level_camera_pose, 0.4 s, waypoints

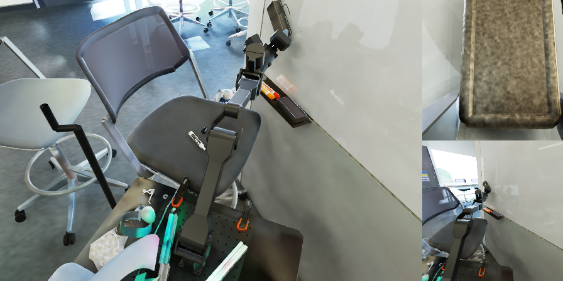R 245 411 904, 57 -37 73, 26 -77 -59, 48. Camera 751, 0 72 69, 100 0 0
R561603476557463573526423441048

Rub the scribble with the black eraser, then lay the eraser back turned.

R562599475558463573526423441041
